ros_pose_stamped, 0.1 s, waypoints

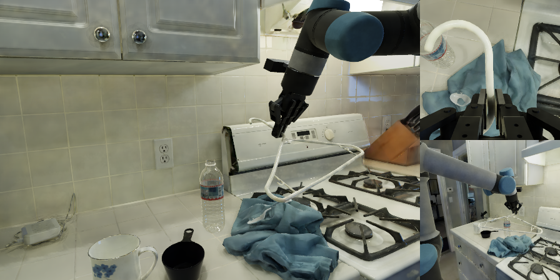R 570 -111 273, 43 5 -90, 7 -100 -2, 8. Camera 104 401 359, 83 -54 -16, -55 -84 -4
pose: {position: {x: 0.5700, y: -0.1114, z: 0.2726}, orientation: {x: -0.975, y: -0.031, z: -0.219, w: 0.017}}
gripper: {position: 0.0077}

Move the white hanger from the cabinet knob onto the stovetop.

pose: {position: {x: 0.5817, y: -0.2127, z: 0.2223}, orientation: {x: -0.985, y: -0.048, z: -0.167, w: 0.015}}
gripper: {position: 0.0004}
